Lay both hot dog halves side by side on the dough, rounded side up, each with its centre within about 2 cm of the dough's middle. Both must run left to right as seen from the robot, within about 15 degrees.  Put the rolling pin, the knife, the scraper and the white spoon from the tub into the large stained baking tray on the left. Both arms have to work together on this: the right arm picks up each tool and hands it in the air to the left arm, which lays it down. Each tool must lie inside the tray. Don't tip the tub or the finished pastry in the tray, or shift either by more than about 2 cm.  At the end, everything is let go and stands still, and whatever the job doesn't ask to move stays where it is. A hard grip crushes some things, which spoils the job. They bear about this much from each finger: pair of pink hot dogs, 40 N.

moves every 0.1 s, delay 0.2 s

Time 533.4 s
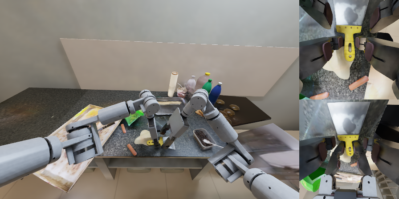C536 R531676361466594499498499400101e607618306 L520684362521598501506500400054e429591318 E500537

L503502498
L501501499
L500500500500501500505
hold
hold
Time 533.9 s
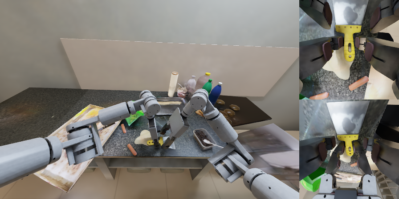C536 R531676361466594500498499400101e607618306 L520684362520598502505500400054e430591318 E500537

hold
L500500500500500500471
L500500500500500500471
hold
L500500500500500500512
hold
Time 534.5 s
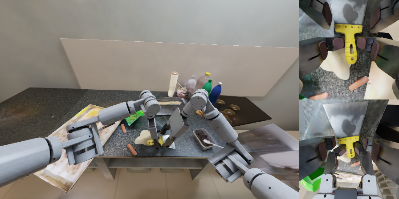C536 R531676361466594500498499400101e607618306 L521684361521598501505500400026e430591318 E500537

hold
L500501498
hold
hold
hold
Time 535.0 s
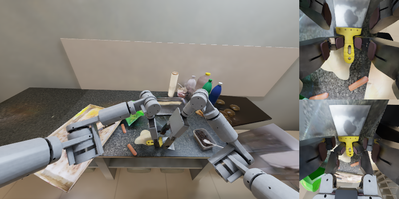C536 R531676361466594500497499400101e607618306 L521684361521598501505500400025e430590318 E500537

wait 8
L499496500500500501500
L497494500499500502500
R497499501 L495492501499500504500
R494498502500499501500 L495490501500500505500
R492499502500499502500 L494491502501500505500e504473506
R492500501 L492492503501500504500
R492502500500500502500 L491494502500500504500
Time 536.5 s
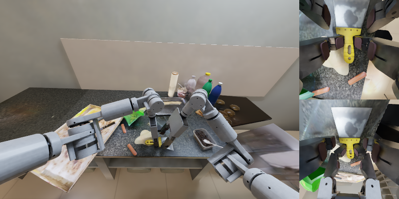C536 R530676362465594499498498400101e606618306 L518681361514599500505499400025e433583319 E500537

R492502501 L492495501500500504500
R494502501 L492495503500500504500
R494502501500500501500 L494497501500500504500
R496503501 L498500502
R499502501
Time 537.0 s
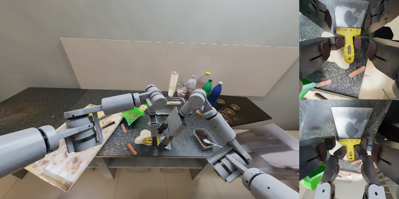C536 R525676362462593499499499400101e605619307 L514678361509600501505500400024e434575321 E500537

Re497501496
Re497498495
R500500500 L500500500500500500500
R500500500 L500500500500500500505
hold
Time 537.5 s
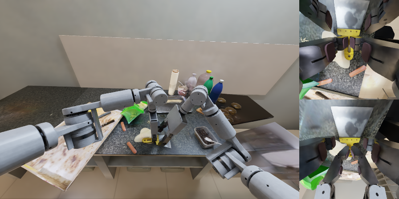C537 R525672360462592500498499400101e603618305 L514675359508600501504501400028e433573320 E500537

hold
L500500500500500500505
hold
hold
L500501500500500500505
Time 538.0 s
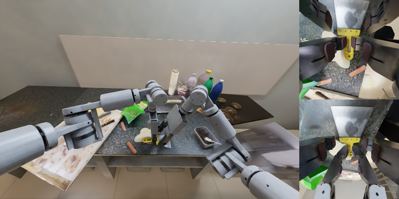C537 R525672360462592500498499400101e603618305 L514674359508600501504501400020e433573320 E500537

hold
hold
L500501500500500500505
hold
hold
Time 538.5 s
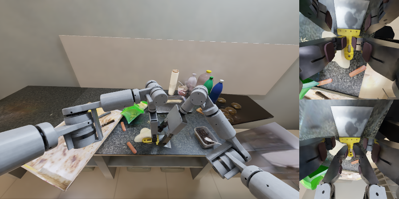C537 R525672360462592500498499400101e603618305 L514674359508600501504501400024e433573320 E500537

L500500500500500500505
hold
hold
L500501500500500500505
hold
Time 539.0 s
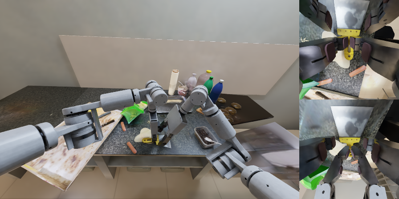C537 R525672360462592500498499400101e603618305 L514674359509600501504501400027e433573320 E500537

hold
L500501500500500500506
hold
hold
L500500500500500500505
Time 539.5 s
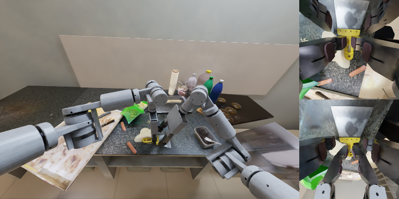C537 R525672360462592500498499400101e603618305 L514674359509600501504501400020e433573320 E500537

hold
hold
L500501500500500500505
hold
hold
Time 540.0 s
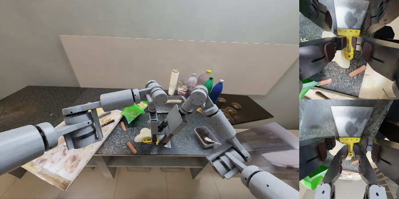C537 R525672360462592500498499400101e603618305 L514674359509600501504501400024e433573320 E500537

L500500500500500500506
hold
hold
L500501500500500500505
hold
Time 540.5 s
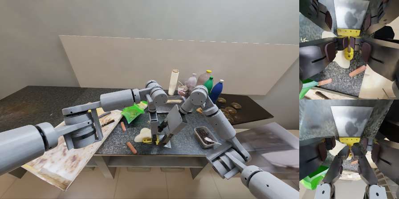C537 R525672360462592500498499400101e603618305 L514674359509600501504501400028e433573320 E500537

hold
L500501500500500500505
hold
hold
hold
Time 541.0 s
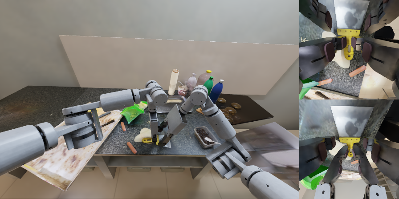C537 R525672360462592500498499400101e603618305 L514674359509600501504501400020e433573320 E500537

hold
hold
hold
hold
hold
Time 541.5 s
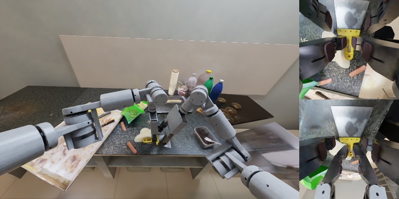C537 R525672360462592500498499400101e603618305 L514674359509600501504501400027e433573320 E500537

hold
hold
hold
hold
hold
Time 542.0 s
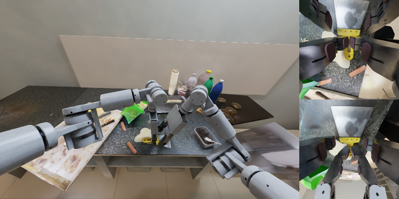C537 R525672360462592500498499400101e603618305 L514674359509600501504501400027e433573320 E500537

hold
hold
hold
hold
hold
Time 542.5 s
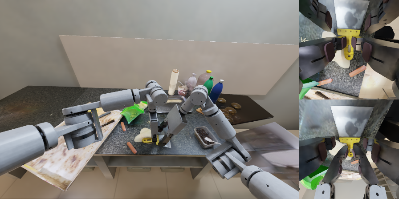C537 R525672360462592500498499400101e603618305 L514674359509600501504501400020e433573320 E500537

hold
hold
L500500500500500500505
hold
hold
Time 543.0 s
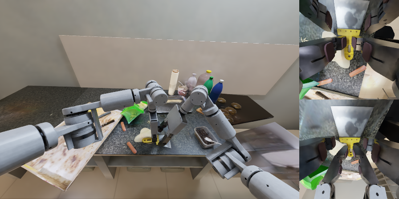C537 R525672360462592500498499400101e603618305 L514674359509600501504501400027e433573320 E500537

hold
hold
hold
hold
hold
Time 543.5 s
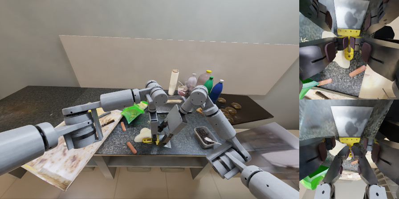C537 R525672360462592500498499400101e603618305 L514674359509600501504501400027e433573320 E500537

hold
hold
hold
hold
hold
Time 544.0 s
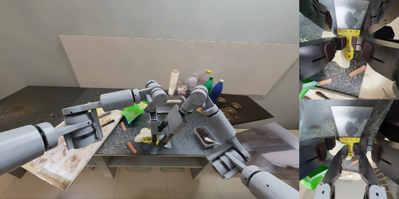C537 R525672360462592500498499400101e603618305 L514674359509600501504501400020e433573320 E500537

hold
hold
hold
hold
hold
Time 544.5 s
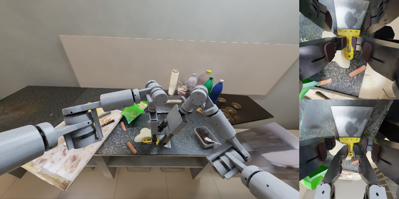C537 R525672360462592500498499400101e603618305 L514674359509600501504501400027e433573320 E500537

hold
hold
hold
hold
hold
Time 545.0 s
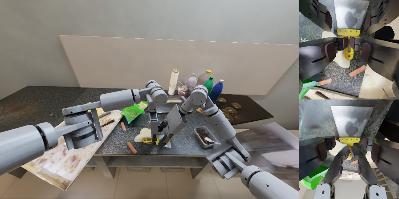C537 R525672360462592500498499400101e603618305 L514674359509600501504501400027e433573320 E500537

hold
hold
hold
R500501500500500500460 L499498500500500500540
R500501500500500500460 L498494500500500500540
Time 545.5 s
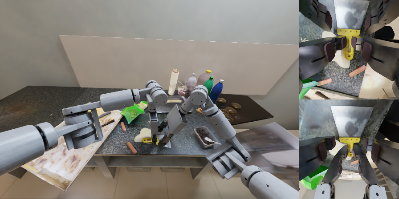C537 R525672360462592500498499400101e603618305 L514674359508600501504501400020e433573320 E500537

R500500500500500500505 L496488500500500500540
L494483500500500500538
R500499500500503499500 L490482501500500499521e492514501
R501497500500507497500 L486483502500500498500e487523502
R501490499500514494500 L479488499499501495500
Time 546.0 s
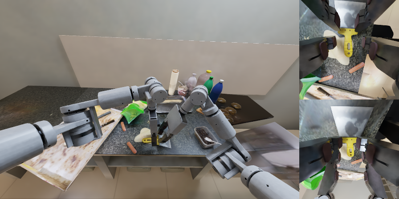C537 R525672361462593500496499400058e602618305 L512667359508600502503501400102e429574321 E500537

R501484499500520492500 L470488501500502493500
R498485499498527492500 L459489503500501491500e444539504
R496488498496533492500 L453488503500501490500e442543498
R495492498494535493500 L456490502500501490500
R495495499493536495500 L459490503500501491500
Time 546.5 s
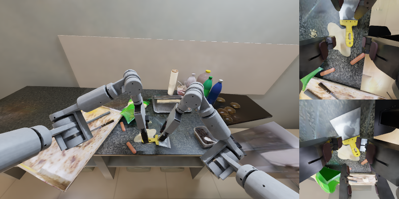C537 R526666360478597509452498412058e591615307 L495660359522598501501500400102e409587323 E500537

R496497499493537495500 L466492502500501493500
R497498498493537495500e476482505 L473494502500501495500
R496498498493536495500e480479507 L483496501500501497500
R498498500493536494500 L489498501500500498500
R496498500493537496500 L495499500
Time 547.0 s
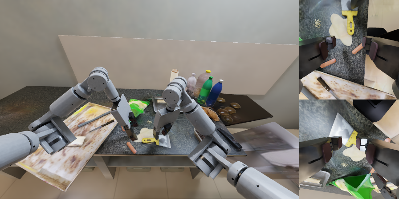C537 R525665359494600505406496465058e576607308 L479655360533594500499500400102e389596321 E500537

R495498499494538498500
R494499500495537501500
R493499500496537503500
R490501499496538504500
R488502500496538505500
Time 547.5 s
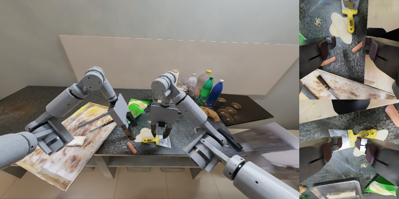C537 R523664359496600497407498536058e571599310 L478655360534594500499500400102e387596321 E500537

R486503500495538505500
R484505499495538504500e504506499
R483505500496537504500
R483506501496536504500
R485505499497531504500
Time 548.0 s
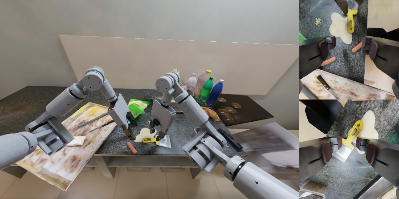C537 R515665359485599496455497589058e571602310 L478655360534594500499500400102e387596321 E500537

R490504499497526503500
R494503499498517502500e509506500
R496502500499510501500e512502503
R500501501500504500500
hold
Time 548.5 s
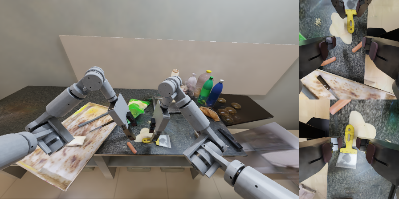C537 R510667359479598499496500600058e572606308 L478655360534594500499500400102e387596321 E500537

hold
hold
R501506500
R502512500
R502518499
R503521498e516509500
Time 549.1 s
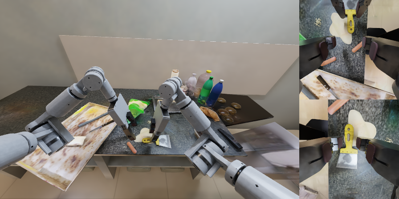C537 R510669359479598499496500600058e575607308 L478655360534594500499500400102e387596321 E500537

R502517498e518505502
R505512501
R502510501
R501510500
R504507500
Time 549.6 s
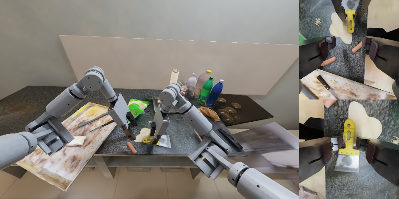C537 R510676359479598499496500600058e580610308 L478655360534594500499500400102e387596321 E500537

R508504500e515501504
R511502500e518500505
R515502502
R513501502
R512500501
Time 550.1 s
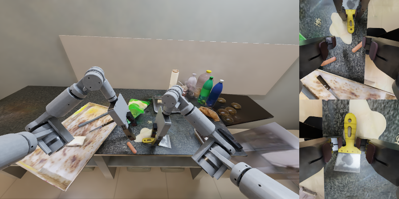C537 R514678359479598500496500600058e585612308 L478655360534594500499500400102e387596321 E500537

R512500500
R512501501
R512501501
R513501500
R512501500e513501502
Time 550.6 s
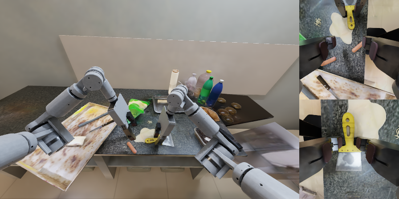C537 R521678359479598500496499600058e589613308 L478655360534594500499500400102e387596321 E500537

R510501501e512500502
R507501501
hold
hold
hold
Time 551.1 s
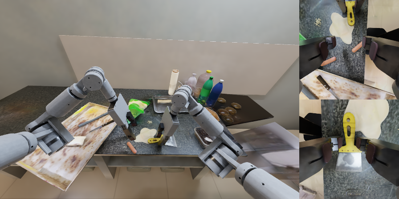C537 R524678359479598499496500600058e592613308 L478655360534594500499500400102e387596321 E500537

hold
R498500500500499498500
R497500501500499497500
R495500501500499492500
R494501500501499488500
R492500499501499487500
R493501499501500487500
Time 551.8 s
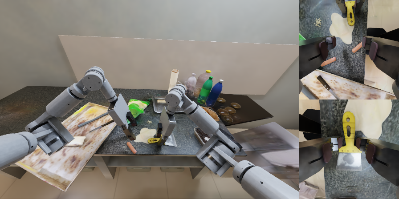C537 R523679359490599499495500600058e586608310 L478655360534594500499500400102e387596321 E500537

R495501500501500491500
R497500500500499494500
hold
hold
hold
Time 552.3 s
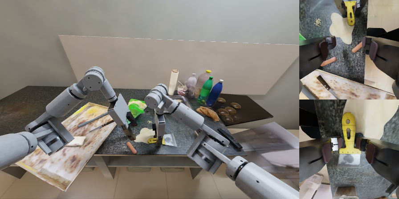C537 R521679359505600500495500600058e574600311 L478655360534594500499500400102e387596321 E500537

hold
R498501500500498500494
R497502501501495500494
R498503501501496500500
R498503500
R499502500
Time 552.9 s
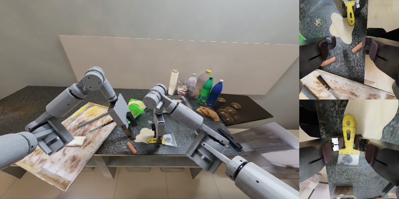C537 R520679359505600501490499600052e573600311 L478655360534594500499500400102e387596321 E500537

R500502500
hold
Re502496503
Re502496503
hold
hold
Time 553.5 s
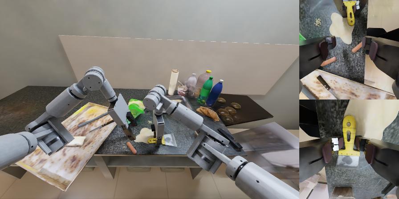C537 R520680359505600501490500599052e574600311 L478655360534594500499500400102e387596321 E500537

hold
hold
hold
hold
hold
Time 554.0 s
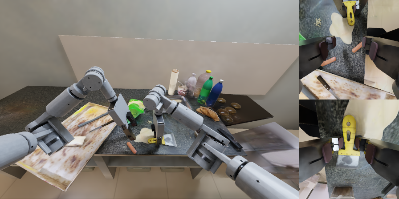C537 R520680359505600501490499599052e574600311 L478655360534594500499500400102e387596321 E500537

R500501500500500500493
R500501499500500500493
R500501499500499500487
R499502500500500500487
R500502500500500500496
hold
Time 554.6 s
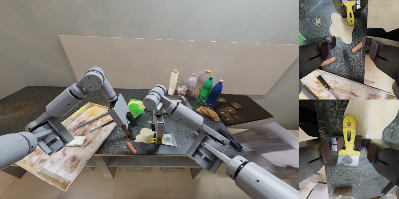C537 R520680359505600501490499599022e574600311 L478655360534594500499500400102e387596321 E500537

hold
hold
hold
hold
hold
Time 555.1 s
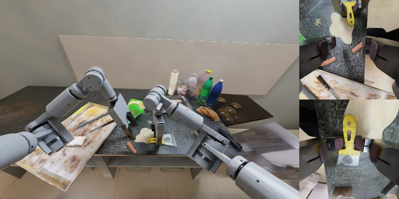C537 R520680359505600501489499599027e574600311 L478655360534594500499500400102e387596321 E500537

hold
hold
hold
hold
hold
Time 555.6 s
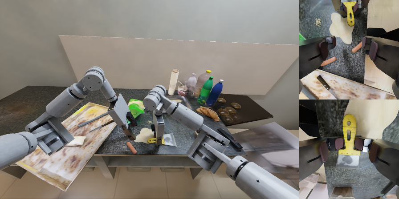C537 R520680359505600501489499599026e574600311 L478655360534594500499500400102e387596320 E500537

hold
hold
hold
hold
R500501500500500500505
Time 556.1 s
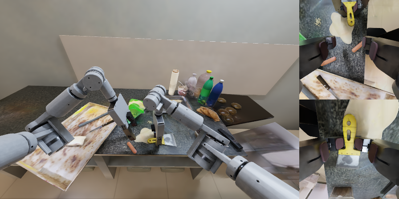C537 R520680359505600501489499599024e574600311 L478655360534594500499500400102e387596321 E500537

hold
hold
hold
hold
hold
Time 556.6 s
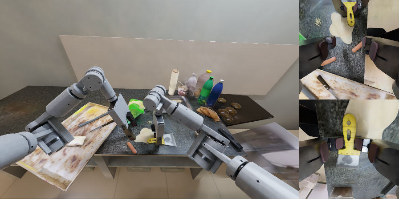C537 R520680359505600501489499599023e574600311 L478655360534594500499500400102e387596321 E500537

hold
R500500501500500500505
R500500500
hold
hold
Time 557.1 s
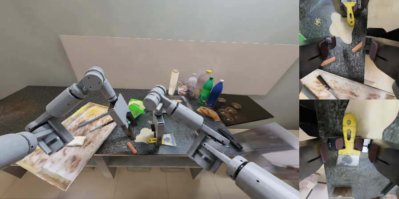C537 R520680359505600501489499599024e574600311 L478655360534594500499500400102e387596321 E500537

hold
hold
hold
R500501500500500500505
B500500495
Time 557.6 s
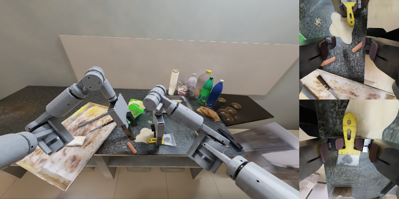C537 R520680359505600501489499599025e574600311 L478655360534594500499500400102e387596320 E500537

hold
hold
hold
R500501500500500500505
hold
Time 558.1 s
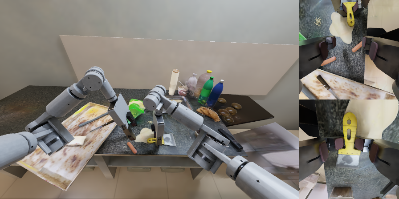C537 R520680359505600501489499599024e574600311 L478655360534594500499500400102e387596321 E500537

hold
hold
hold
hold
hold
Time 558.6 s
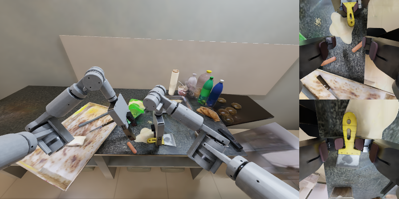C537 R520680359505600501489499599026e574600311 L478655360534594500499500400102e387596321 E500537

hold
hold
hold
hold
hold
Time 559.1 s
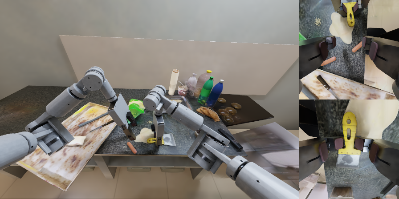C537 R520680359505600501489499599026e574600311 L478655360534594500499500400102e387596321 E500537

hold
hold
hold
hold
hold
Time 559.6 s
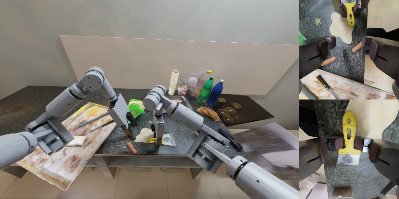C537 R520680359505600501489499599026e574600311 L478655360534594500499500400102e387596321 E500537

hold
hold
hold
hold
hold
